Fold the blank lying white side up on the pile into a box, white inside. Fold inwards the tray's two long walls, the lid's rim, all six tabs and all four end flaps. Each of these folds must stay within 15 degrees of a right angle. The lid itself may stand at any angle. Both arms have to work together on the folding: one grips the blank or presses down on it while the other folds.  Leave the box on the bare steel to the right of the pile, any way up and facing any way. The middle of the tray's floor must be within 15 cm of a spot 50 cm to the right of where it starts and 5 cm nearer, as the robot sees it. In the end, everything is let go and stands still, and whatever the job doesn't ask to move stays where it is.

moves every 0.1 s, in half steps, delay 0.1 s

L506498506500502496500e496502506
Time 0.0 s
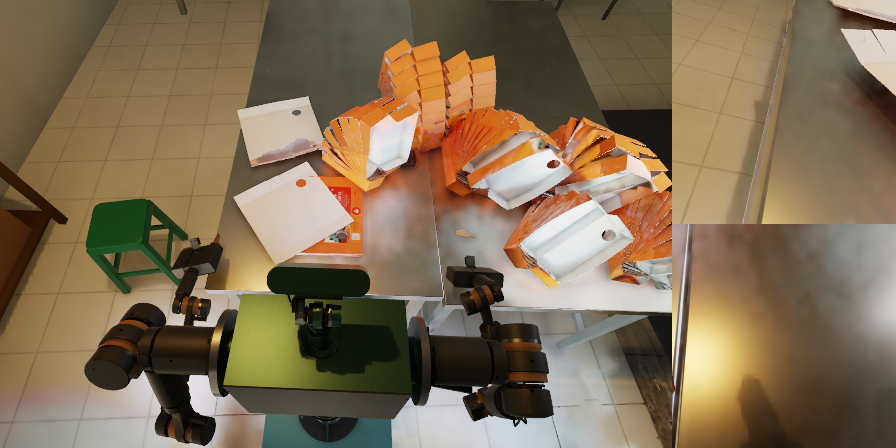C560 R600789372504582557600499495072e610784276 L385787402504534594595471507072e388783260

R498498504 L519484521501504488500e482508525
R498498504 L543472539503510478500e465514546
L564462554500516470500e449518570
L580454561498520464500e436516592
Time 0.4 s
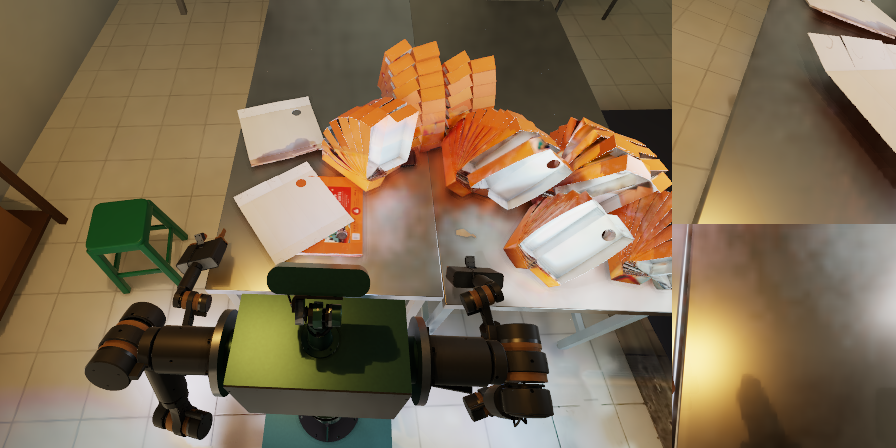C560 R600789372504582557600499495072e610784276 L395784408516533593589454501072e382784269

L594446560493526460500e425510609
L600444553485528461500e416500626
L599442543479530463500e409484636
L590444530474528470500e409468640
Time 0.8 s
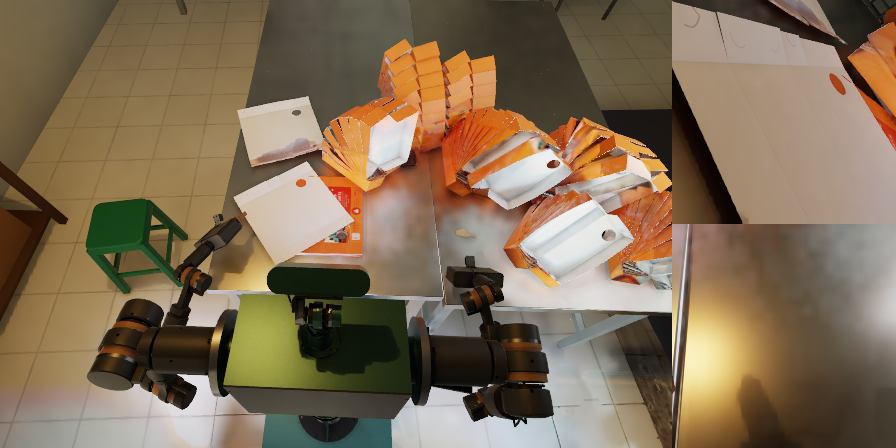C560 R600789372503582558600499495072e610784276 L418774418546535582568427492072e366784293

L571454517464526478500e405450641
L552462504461522487500e409432636
L528468496460516495500e414418620
L505472492460508499500e419408606
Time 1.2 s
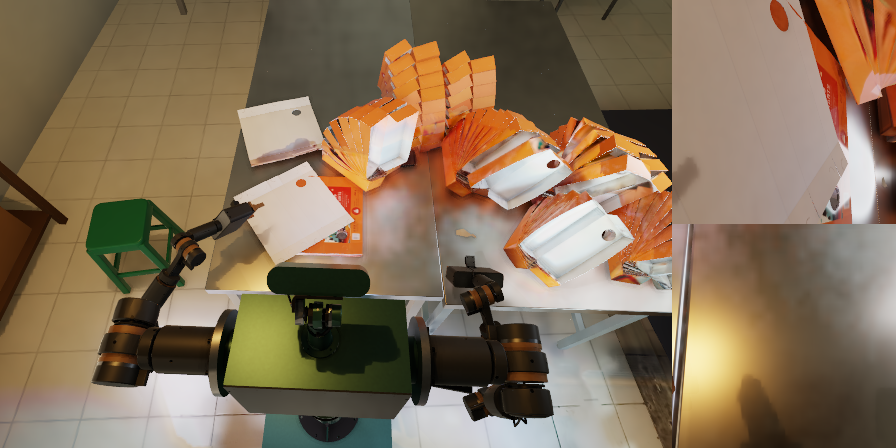C560 R600789372503582558600499495072e610784276 L431769418564550558557418508072e348772319

L481478489460502505500e426404589
L469484484462498509500e437406570
L461480487469494510500e446410556
L459482489475492512500e457424539
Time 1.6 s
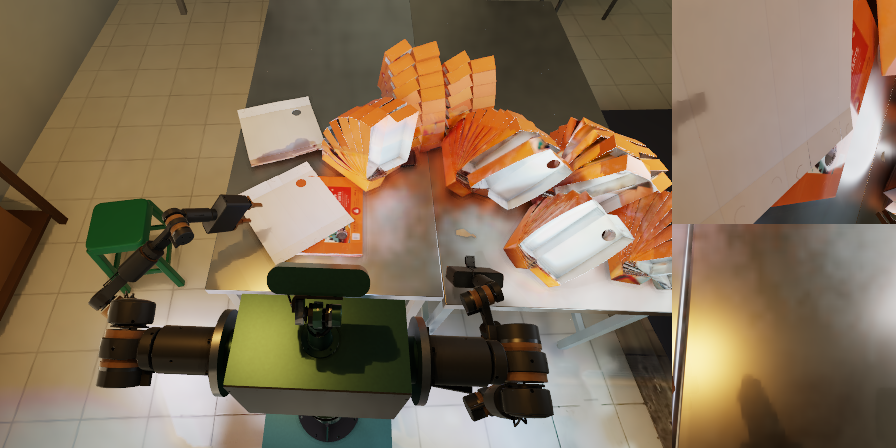C560 R600789372503582558600499495072e610784276 L426767414561568540560427533072e334755335

L467484492483494509500e470444526
L478486497492496505500e483466513
L490490501e492486505
L496494502
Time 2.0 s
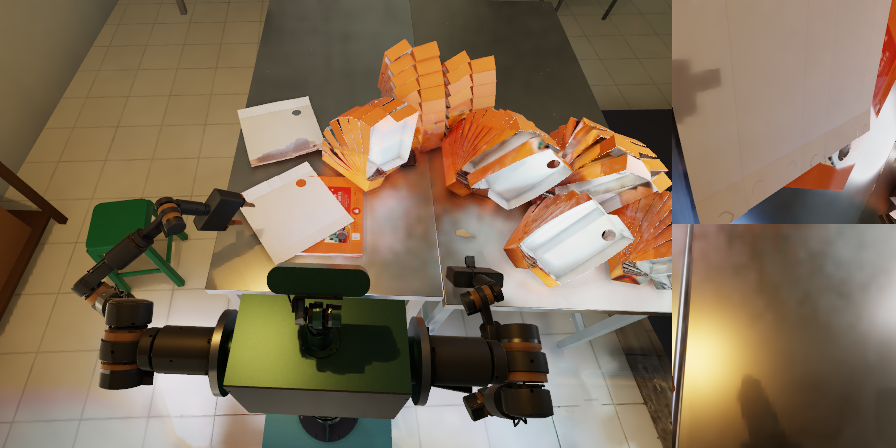C560 R600789372503582558600499495072e610784276 L422766412557574536561433542072e329746339

L498494502
L498494502
L498494502
L498494500
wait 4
R488496507502498502500e500500506
R458486527504492504500e504500528
R421474549509484507500e510498557
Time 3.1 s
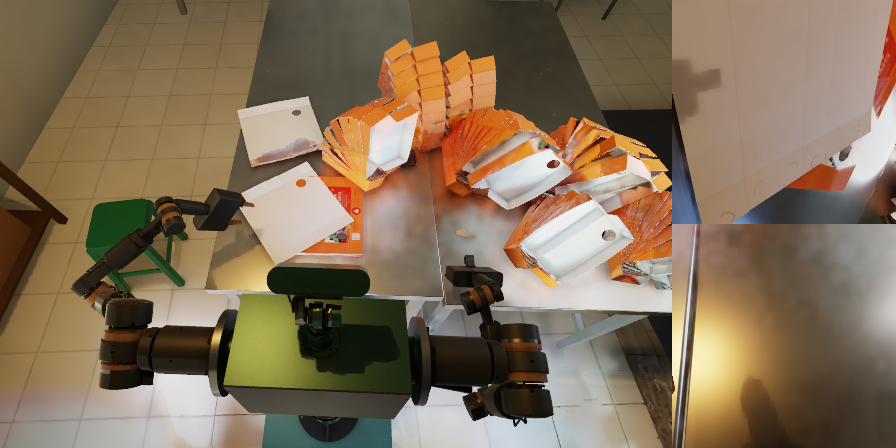C560 R596788375501581559600501498072e610783280 L422766412557574536562433542072e329745339

R386460564513478509500e513492579
R362454565513472509500e515486597
R349454556513470507500e517476607
R345460545510468505500e518466617
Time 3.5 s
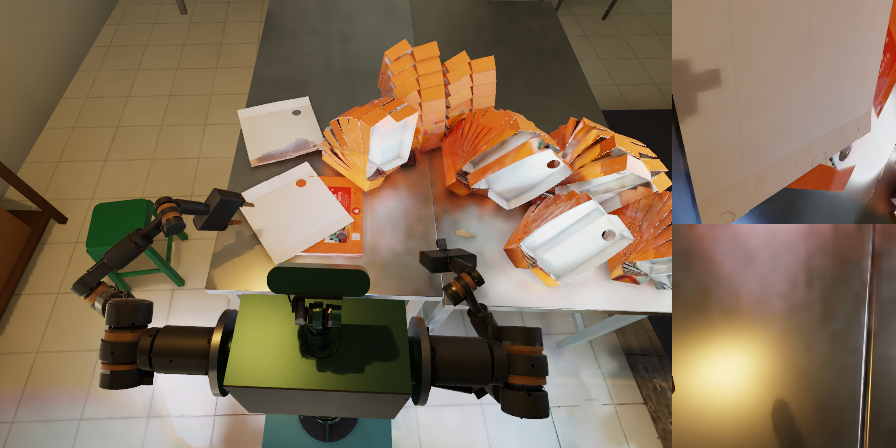C560 R567779388483575564598508517072e613780299 L422766412557574536562433542072e329745339

R352472530506468502500e516456619
R369484519502472496500e516446617
R392500509499476492500e513440609
R418512504499482490500e514438593
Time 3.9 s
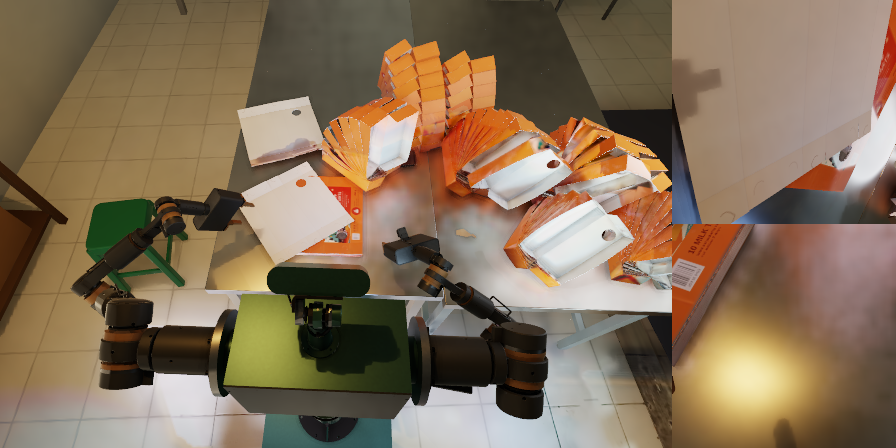C560 R538776392469574560592507538072e616770322 L422766412557574536562433542072e329745339

R444522502497488488500e511440579
R466522502495492488500e508446564
R482520503497494492500e507458544
R492512503500498496500e505476522
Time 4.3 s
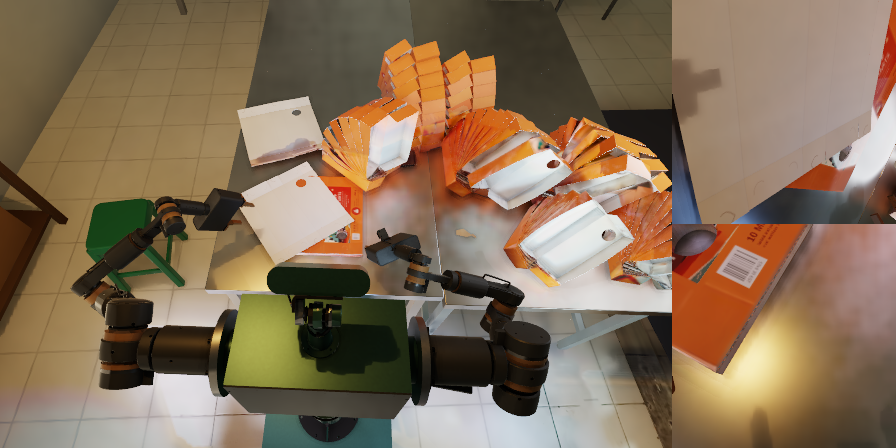C560 R529780392470577556589502545072e618760336 L422766412557574536562433542072e329745339

R500504502e499490510
hold
hold
hold
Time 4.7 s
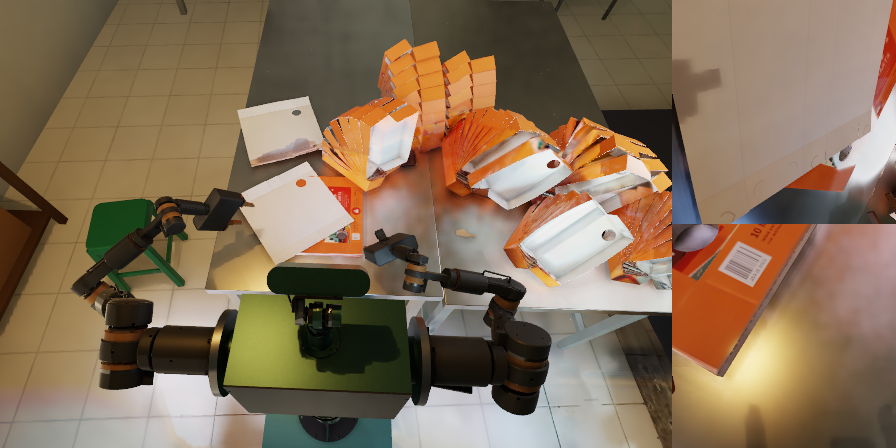C560 R529781392471578556590501545072e618758338 L422766412557574536562433542072e329745339

hold
R492502505500498500500e494500504
R473506514500494498500e479500511
R446508526500488498500e457502519
R418510538500482500500e439502524
R401510545500480500500e424500527
